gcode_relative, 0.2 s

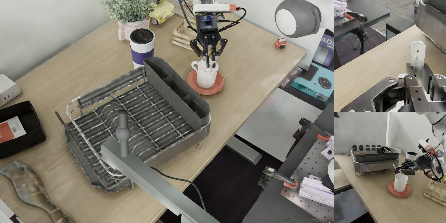R 546 -28 123, -63 64 -44, 71 71 3, 16. Camera 102 780 988, 38 -50 -78, -78 -63 2

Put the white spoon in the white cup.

G91 G1 X0.3 Y-1.4 Z-6.8 A-0.2 B0.0 C-0.2 S0.0
